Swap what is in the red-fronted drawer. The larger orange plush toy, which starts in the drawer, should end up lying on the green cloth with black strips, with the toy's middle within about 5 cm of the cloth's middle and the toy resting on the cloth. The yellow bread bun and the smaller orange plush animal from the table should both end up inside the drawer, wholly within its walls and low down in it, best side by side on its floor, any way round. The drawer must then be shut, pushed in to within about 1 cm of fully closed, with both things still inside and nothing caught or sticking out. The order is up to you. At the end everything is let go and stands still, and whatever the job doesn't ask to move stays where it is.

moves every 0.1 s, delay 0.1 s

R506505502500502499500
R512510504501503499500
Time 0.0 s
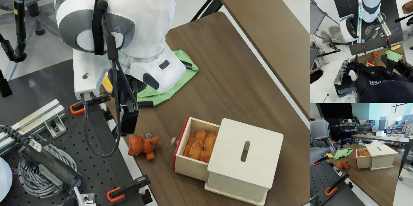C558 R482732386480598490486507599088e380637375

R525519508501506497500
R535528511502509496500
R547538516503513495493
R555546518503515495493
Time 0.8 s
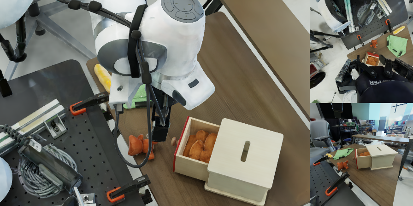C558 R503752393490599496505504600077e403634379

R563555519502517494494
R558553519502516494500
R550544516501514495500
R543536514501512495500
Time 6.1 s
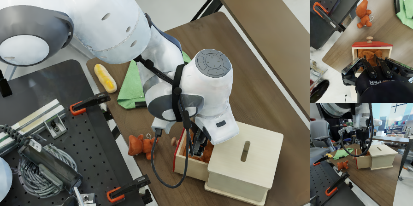C558 R528802406500600500531500595034e450652391

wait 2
R495496501
R490493502
R487486503501500502490
R484480503502500504490
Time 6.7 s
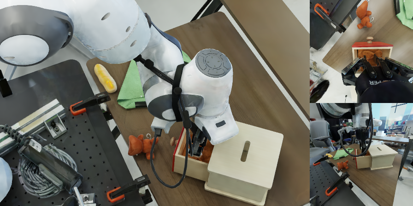C558 R527802406499600500531501595034e450652391

R487473503503500508490
R492468501504499510490
R498466500506499512490
R504466499506499513490
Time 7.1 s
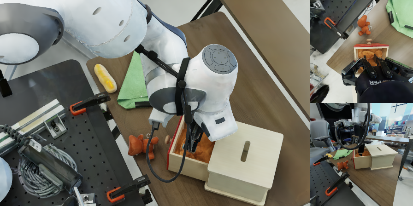C558 R522797407489599502532502595034e447649389

R505469500507499515490
R505472501508498517490
R502474504507498513490
R500477506505498509490
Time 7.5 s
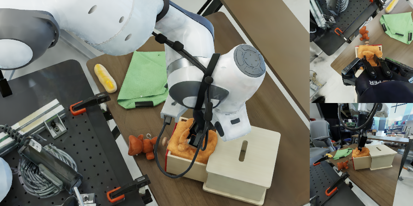C558 R521787407473596508532502595034e446649387

R494479507503499504490
R488479509501499501490
R482473511498499492490
R475465512495500485490
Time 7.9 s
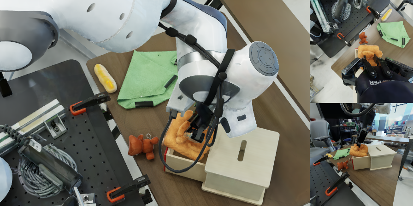C558 R519782409466594510531501595034e445648386

R472468528494500483490
R469473543493500483490
R471484558493500485490
R475493567494500486490
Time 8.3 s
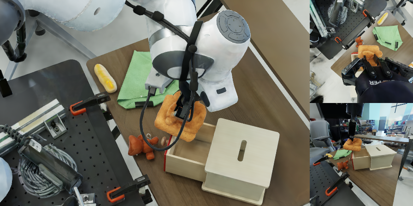C558 R512774419477597508531499595034e433641388

R480503570494501487490
R484510571495501488490
R487518569495501488490
R489526569496501488490
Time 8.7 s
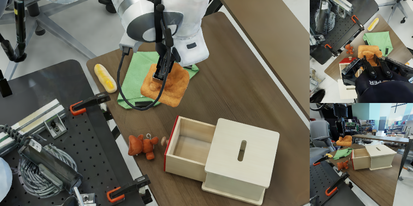C558 R503774442486599504531500595034e428640393

R492533567496501489490
R494538565497500490490
R499541552498500491490
R505542541499500493490
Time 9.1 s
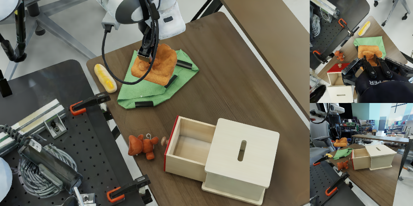C558 R496782462494600500531502595034e431643400

R510542525500501494490
R513540514500501495490
R515534507500501496490
R514528506500500496490
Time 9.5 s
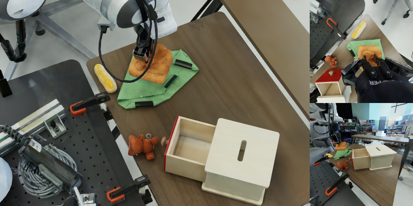C558 R495794468497600499531502595034e438648406

R513521506500500496490
R511517507500499496490
R510511507501499496490
R510506507501499496490
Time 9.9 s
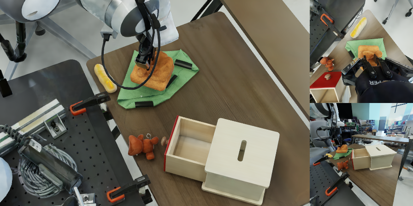C558 R495800468496600499532502595034e442651409

R510503506501500496490
R510501506500500495490
R509501506500500495527
R509501506500499496527
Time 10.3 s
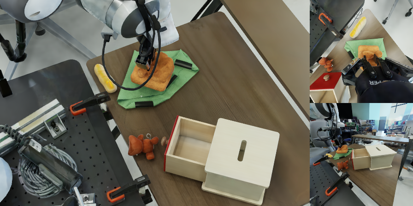C558 R496801469497600499532502595034e443652409

R506502505501499497527
R505502503501500498518
R503502501500500499509
hold
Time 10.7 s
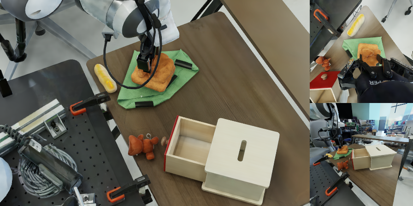C558 R498801470500600500531500595060e443653410

hold
hold
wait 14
R499490499500504500500
R500481499500507500500
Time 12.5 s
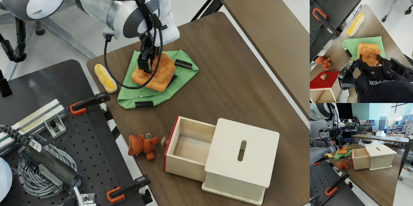C558 R498802470500600500532500595060e443653410

R494466500500516500500
R488453501500523500500
R462466503501530500500
R438484504501533500500
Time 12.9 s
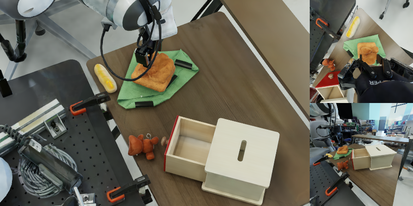C558 R498795471500600499546501589060e439650409

R420504502501534501495
R415515501501534500495
R427516500502530500495
R441513499503526499500
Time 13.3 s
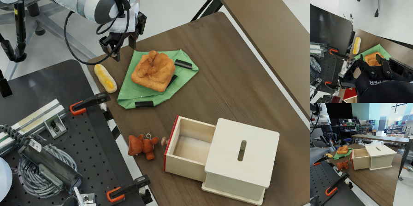C558 R477796473499600497572503569055e431646410

R462507498503519499500
R476502497503514499500
R489498497503508499500
R496496498503505499500
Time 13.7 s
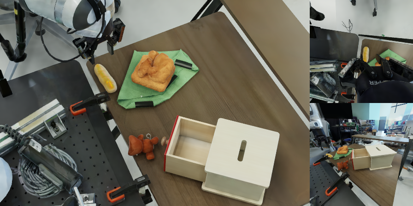C558 R464800473499600497583503555055e427645412

R499495498503503499500
R499495499503502499500
R498495499503502499500
R497496500503502499500
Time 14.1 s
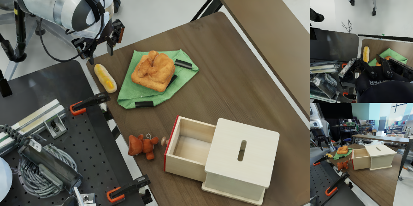C558 R464800473499600498585502553055e427645412

R497496499
R497497499
R499498499
hold
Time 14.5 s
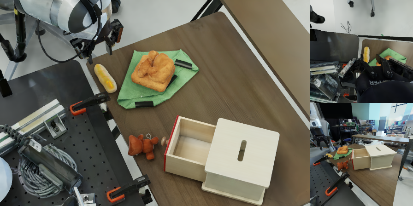C558 R463799472500600500585500552055e425644411

hold
hold
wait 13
R501507501
R501514500500499500500
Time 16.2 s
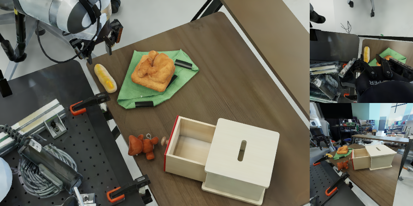C558 R463798472500600500585500552055e425644411

R501523499500498500492
R501529498499498500492
R502532499499498500495
R503532500
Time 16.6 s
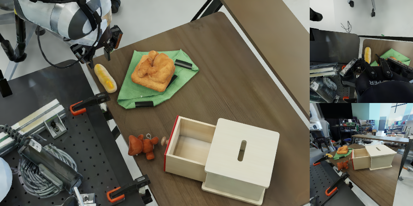C558 R462804471499600500585501552046e428646414

R503530502
R503529502
R503523502
R503517502
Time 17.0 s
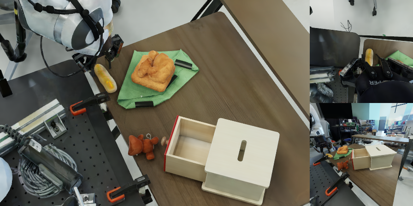C558 R463813471499600500585501553047e432651420

R502510502
R502504502
R502501502
R502499502
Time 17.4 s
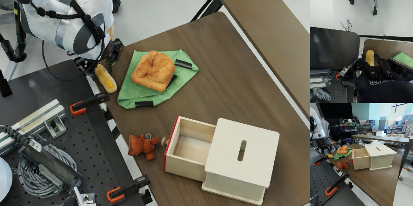C558 R463816471498600499585502553047e434654422

R501499501
hold
R500500500500501499460
R500500501500501499460
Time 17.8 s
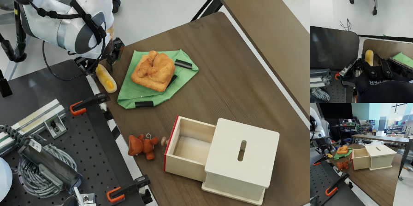C558 R463816471499600499584501554046e434654422

R499500500500501500460
R499500500500500500466
R499500500500500500477
R499500499500500500478
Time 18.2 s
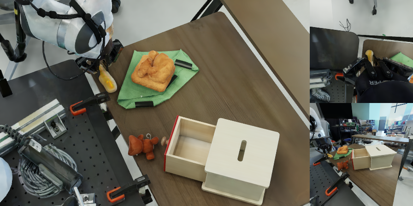C558 R463816472500600499584500554022e434654422

R500500499500500500478
R500500499500500500478
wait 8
R499491500
R499483500
R500466498
R501450496
R504433489502495503490
R506421482504491506490
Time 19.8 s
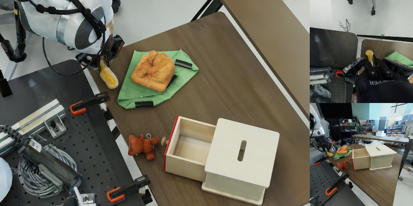C558 R464810473501600500584499554022e431650418

R517424465506487509490
R526432450507484510490
R533451438507483510490
R535467433507483511490
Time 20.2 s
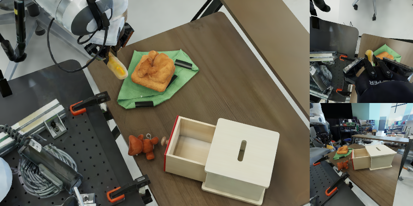C558 R472791465494600505578502563022e425641403

R535479434507483511490
R536484437507483512490
R538485441507483513490
R541484445508484513490
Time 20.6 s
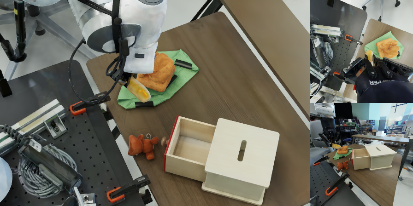C558 R485786442483598507567506574022e424639394

R544484448508484513490
R546487449508484514490
R545490451507484513490
R545492452506483513490
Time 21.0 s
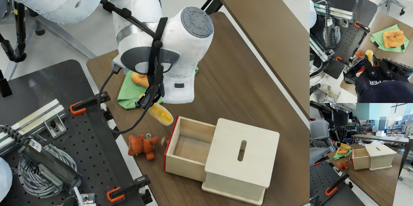C558 R498781423472596509555509583022e430640390

R540494459505485512490
R535494467504487511490
R526495479503490508490
R519496488503492506490
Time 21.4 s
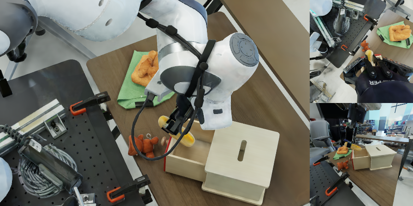C558 R509780408462592507544511589022e440644388

R511496497503494505490
R505495502503495504490
R503494503502496503490
R501494503502496503490
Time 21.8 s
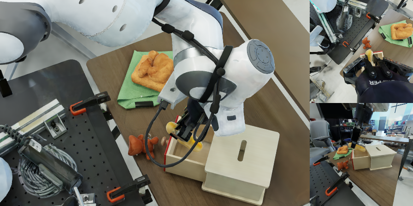C558 R512780406459591506541512590022e444647388

R501494503502497502490
R500494504503497502490
R501495504502497502490
R501497504502498501490
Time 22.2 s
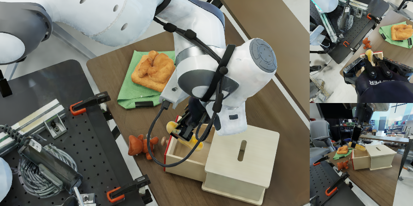C558 R512779406458591506539512591022e444647388

R501499503
hold
hold
hold
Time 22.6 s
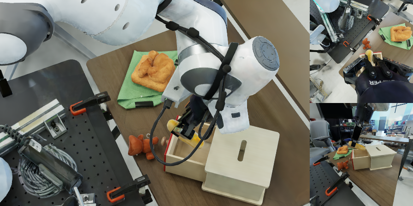C558 R513779407457590506537511592022e445648388

hold
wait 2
R500506501500501501490
R501513500499501501490
R503521499498501501490
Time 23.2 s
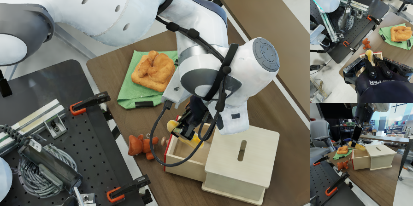C558 R513779406457590506537511592022e445648388

R505527498497501501490
R509530497496501500490
R512530495496501499490
R514529494495501499490
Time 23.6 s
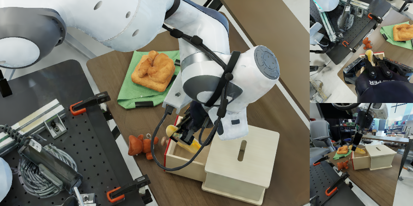C558 R512785406455589506537513592022e449651389

R515528492494500498490
R515527491493500496490
R514527491492500493490
R511527492492499490490
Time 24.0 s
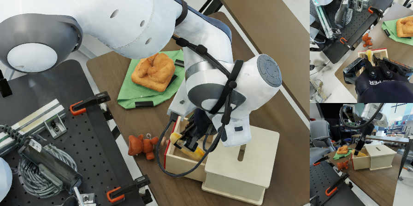C558 R515793405455589504537515592022e454655390

R507526494491499488490
R502521495492499489490
R499516496492499491490
R498509495494500493490
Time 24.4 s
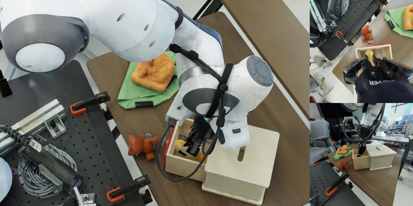C558 R518800405463593499537515592022e456657391

R499504494495500495490
R499502494496500496490
R500500494496500497490
R499500494496500497516
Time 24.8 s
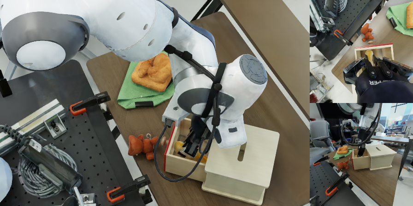C558 R518802405465594498537516592022e455657392

R499500495496500497516
R498499496497501497516
R498498498498501498508
R498497499
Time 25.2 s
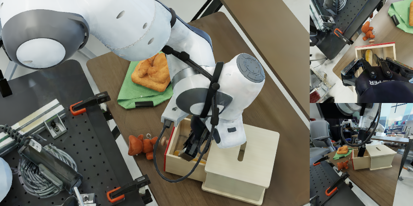C558 R518803404467594495537517591038e455656393

R498496499
R499497499
R500498499
hold
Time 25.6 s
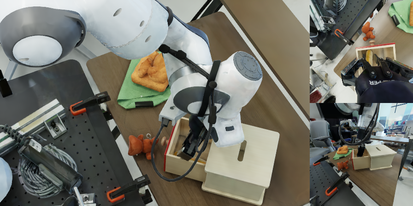C558 R518802404468595495538518591038e454656393

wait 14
R502493501
R504484501
R507471501
R508459501500499500500
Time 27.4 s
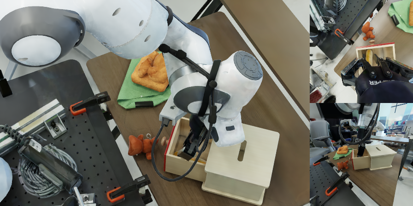C558 R518801404469595495538518591038e453655393

R498451503501491496505
R487448505502484491505
R458465513504476488514
R433484520505472485509
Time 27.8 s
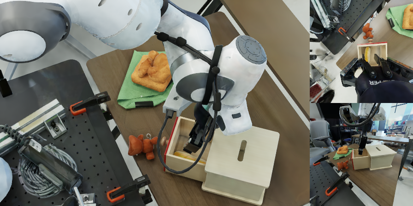C558 R521790405474596493531515594044e447650391

R418500523507471484515
R413508522507472485507
R427512515507475487511
R443514509507478488505
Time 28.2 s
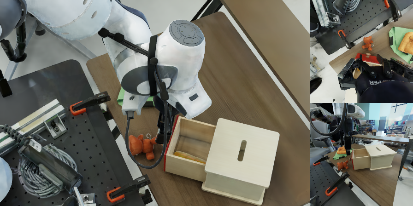C558 R502792412490599494506506600061e433641390

R465512504506484491506
R480509501504489493500
R491503500503493496500
R497499500502496497500
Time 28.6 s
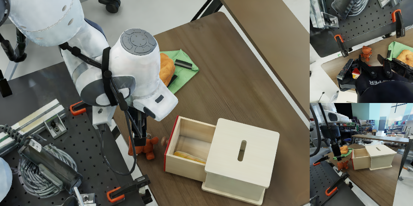C558 R490797414498600499491501600066e428639389

R499497500501497498500
R500497500
R500497500
R499497500
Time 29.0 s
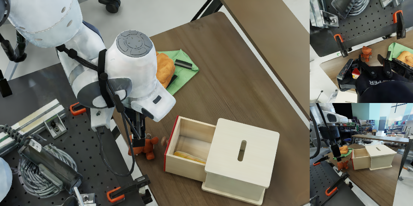C558 R490797414499600499489501599067e428639389

R499497500
R499497500
R499497500
R499497500
